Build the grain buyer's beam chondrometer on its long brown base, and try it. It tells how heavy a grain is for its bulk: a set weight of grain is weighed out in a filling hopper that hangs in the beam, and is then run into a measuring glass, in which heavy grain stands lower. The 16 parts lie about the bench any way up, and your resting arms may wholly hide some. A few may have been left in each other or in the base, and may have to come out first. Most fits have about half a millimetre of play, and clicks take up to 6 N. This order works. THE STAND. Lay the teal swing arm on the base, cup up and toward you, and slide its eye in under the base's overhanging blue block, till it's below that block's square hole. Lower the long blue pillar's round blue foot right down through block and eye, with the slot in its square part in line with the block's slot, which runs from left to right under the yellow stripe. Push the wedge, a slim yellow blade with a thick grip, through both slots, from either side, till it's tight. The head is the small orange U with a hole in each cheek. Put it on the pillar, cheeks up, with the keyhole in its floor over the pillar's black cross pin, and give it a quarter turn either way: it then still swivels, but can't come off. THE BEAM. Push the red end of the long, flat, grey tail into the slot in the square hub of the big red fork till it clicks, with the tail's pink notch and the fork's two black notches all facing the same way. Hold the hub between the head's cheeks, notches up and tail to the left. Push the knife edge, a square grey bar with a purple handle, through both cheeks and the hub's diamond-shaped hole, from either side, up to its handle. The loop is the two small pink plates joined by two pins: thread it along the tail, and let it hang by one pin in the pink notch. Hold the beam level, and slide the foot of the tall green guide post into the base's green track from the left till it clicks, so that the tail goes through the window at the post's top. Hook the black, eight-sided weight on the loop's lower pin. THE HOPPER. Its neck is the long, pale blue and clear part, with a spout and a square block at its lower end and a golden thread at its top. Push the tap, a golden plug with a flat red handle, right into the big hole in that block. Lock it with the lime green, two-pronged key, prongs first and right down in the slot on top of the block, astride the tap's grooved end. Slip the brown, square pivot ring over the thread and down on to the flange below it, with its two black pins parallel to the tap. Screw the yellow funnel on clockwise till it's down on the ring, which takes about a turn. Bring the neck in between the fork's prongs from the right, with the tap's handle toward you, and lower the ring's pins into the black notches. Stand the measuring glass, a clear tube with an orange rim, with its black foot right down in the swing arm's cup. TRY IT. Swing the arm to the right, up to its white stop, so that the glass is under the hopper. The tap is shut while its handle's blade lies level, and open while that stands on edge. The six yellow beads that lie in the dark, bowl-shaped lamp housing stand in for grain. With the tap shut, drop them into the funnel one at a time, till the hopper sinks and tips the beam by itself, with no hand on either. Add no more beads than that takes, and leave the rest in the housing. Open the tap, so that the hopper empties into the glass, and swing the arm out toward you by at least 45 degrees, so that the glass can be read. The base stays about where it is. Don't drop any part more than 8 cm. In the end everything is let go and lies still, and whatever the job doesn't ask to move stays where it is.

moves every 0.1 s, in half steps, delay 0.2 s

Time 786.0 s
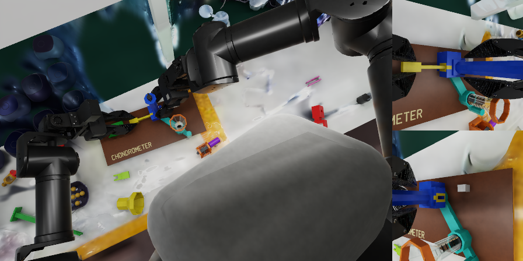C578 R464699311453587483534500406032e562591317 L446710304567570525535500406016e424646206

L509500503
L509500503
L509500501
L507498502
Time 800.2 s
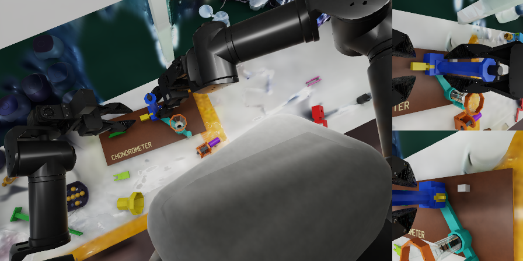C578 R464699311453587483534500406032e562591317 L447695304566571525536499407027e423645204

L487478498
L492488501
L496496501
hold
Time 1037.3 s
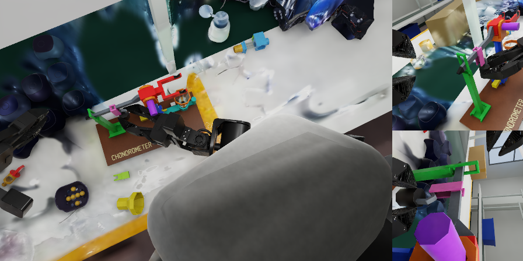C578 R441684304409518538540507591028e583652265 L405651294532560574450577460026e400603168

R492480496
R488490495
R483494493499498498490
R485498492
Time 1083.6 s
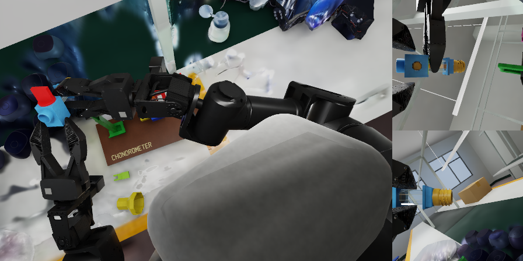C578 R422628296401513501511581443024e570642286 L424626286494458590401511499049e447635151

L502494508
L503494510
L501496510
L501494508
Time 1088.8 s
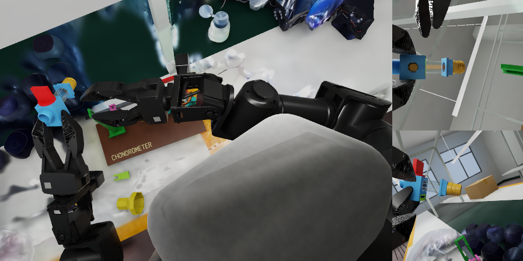C578 R439630291401514493516589458051e588640286 L424625289494458590401511499036e446636153

R522536472532484496500
R522536472533484498500
R523536467531482498500
R522536472530482497500
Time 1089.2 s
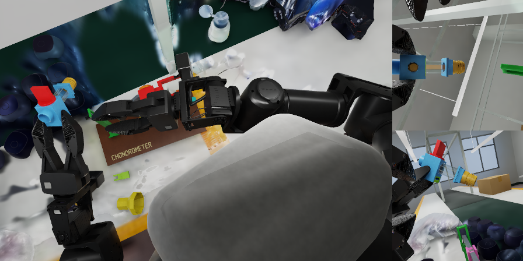C578 R444637284403518484521596483052e593636289 L424625289494458590401511499036e446636153

R522536472532484496500
R522534472533484498500
R523532465531482498500
R523532467533482498500
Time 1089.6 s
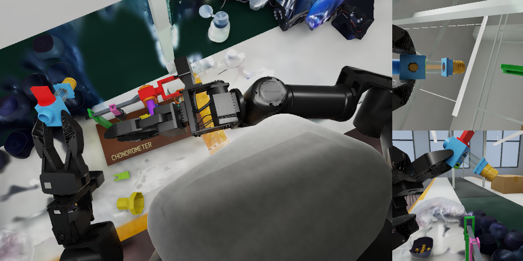C578 R448645277406525477523597509052e596632292 L424625289494458590401511499036e446636153

R523532467533482498500
R523532467531482498500
R518534471531482498500
R515538476533482498500
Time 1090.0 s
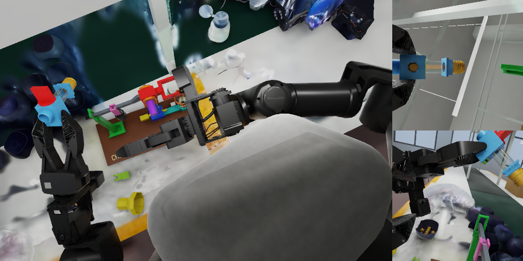C578 R453652270410533472522591535052e597630294 L424625289494458590401511499036e446636153

R508540485533482498500
R503544489531482498500
R498546494531482498500
R496548495531482498500
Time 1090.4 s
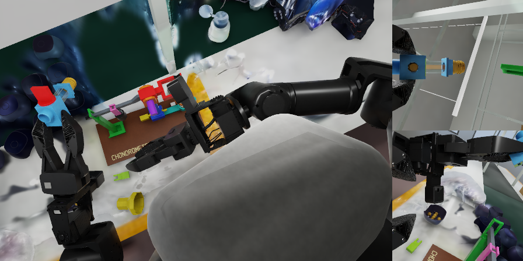C578 R456660266414541469517579558052e596628296 L424625289494458590401511499036e446636153

R495548497533482498500
R497550497532482496500
R497548497531482498500
R497548497531482498500
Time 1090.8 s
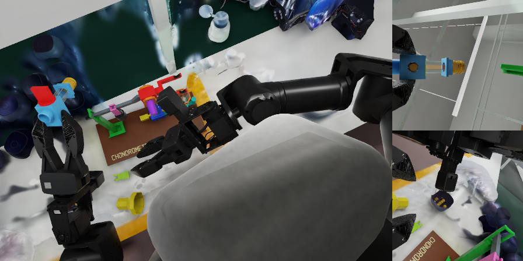C578 R456670265419550469509563577052e591627298 L424625289494458590401511499036e446636153

R496550495532482496500
R496548493533480498500
R496548495531480498500
R499550496530482497500
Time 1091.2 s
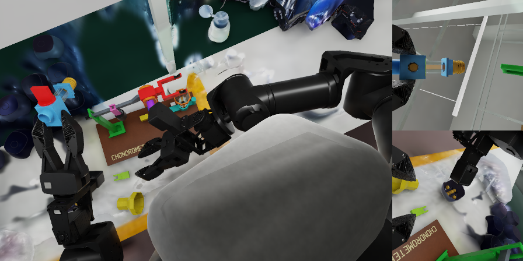C578 R455681265424559472499542591052e586627300 L424625289494458590401511499036e446636153

R496550495533482498500
R496550495533482498500
R498550494530482497500
R499546496528484497500
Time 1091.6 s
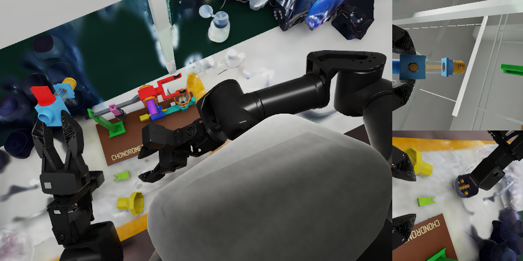C578 R455691264428566477486519597052e580627302 L424625289494458590401511499036e446636153

R499530496518488498500
R494522496508494499500
R487520498
R487518494502498499500
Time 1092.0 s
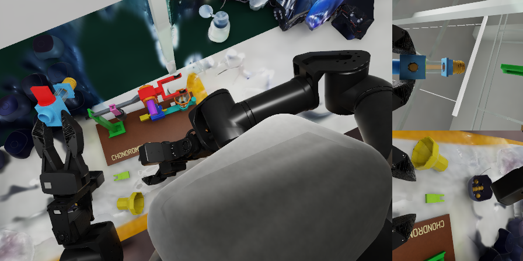C578 R454699263431570481477504597052e574627302 L424625289494458590401511499036e446636153

R490516495
R491512497502498499500
R492510496
R492510494
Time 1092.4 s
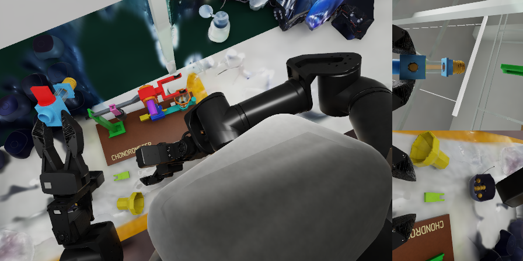C578 R452702263432571482476502597052e572628302 L424625289494458590401511499036e446636153

R492512496502498499500
R492510496
R495506497
hold
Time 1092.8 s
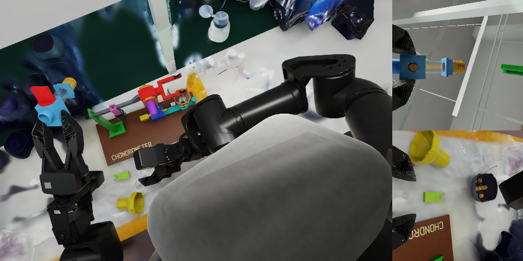C578 R450704262432571482475501597052e570628301 L424625289494458590401511499036e446636153

hold
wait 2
L453494496500490500490e485494499
L352472484498470501490e449476497
L280440469499456503490e424462497
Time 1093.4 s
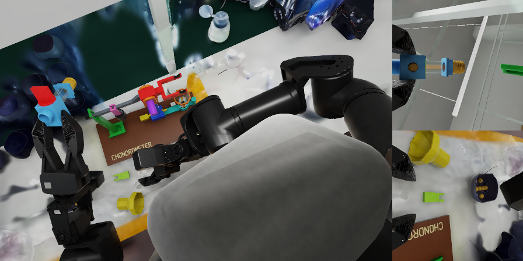C578 R450705262432571482475501597052e569629301 L424625289494458590401511499036e446636153

L323434471501464504490e434464498
L424462486501484504490e468482500
L487492498
hold
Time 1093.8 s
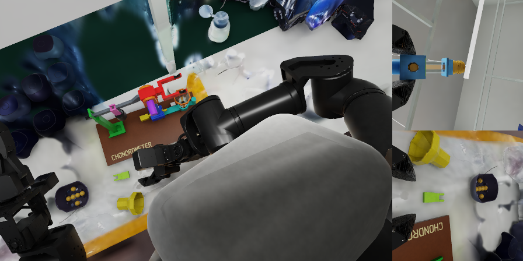C578 R450705262432571482475501597052e569629301 L389615284471458586404511473036e435630152

hold
hold
R484516497500500500490
R472530492501500502490
R479528492500502500493
